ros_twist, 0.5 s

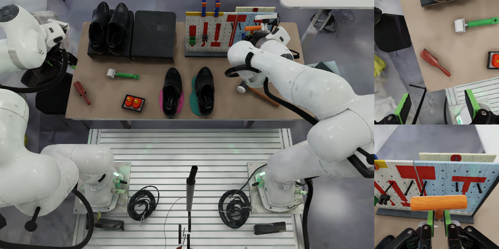R 542 -272 250, 82 11 -55, 11 -99 -3, 13. L 382 506 261, 17 -3 -98, -17 -98 0, 81. Camera -262 12 1175, 39 0 -92, 0 -100 0

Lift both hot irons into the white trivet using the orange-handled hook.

right_twist: {linear: {x: 0.032, y: -0.065, z: -0.033}, angular: {x: -0.03, y: 0.01, z: -0.16}}
right_gripper: {position: 0.000}
left_twist: {linear: {x: 0.000, y: 0.000, z: 0.000}, angular: {x: 0.00, y: 0.00, z: 0.00}}
left_gripper: {position: 0.081}
